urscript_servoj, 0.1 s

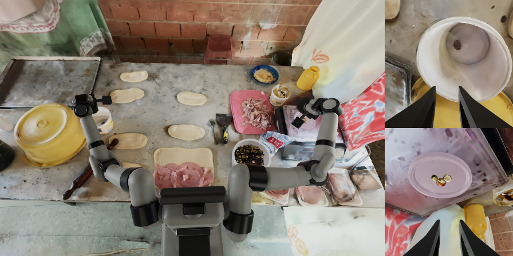R joints -34 76 -1 -75 -55 -61 -58, 455 -606 226, 33 -36 -87, 74 67 0, 20. L joints -30 33 22 -80 -62 -9 -99, 558 504 174, 25 13 -96, -94 -22 -27, 25. Camera -133 16 1102, 51 -3 -86, -5 -100 1
servoj([-0.5850, 1.3249, -0.0260, -1.3065, -0.9657, -1.0678, -1.0094]) # right
rq_move(197) # right
servoj([-0.5299, 0.5744, 0.3893, -1.4032, -1.0763, -0.1587, -1.7228]) # left
rq_move(185) # left

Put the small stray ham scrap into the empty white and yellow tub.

rq_move(194) # right
servoj([-0.5324, 0.5746, 0.3840, -1.3988, -1.0788, -0.1485, -1.7342]) # left
rq_move(187) # left
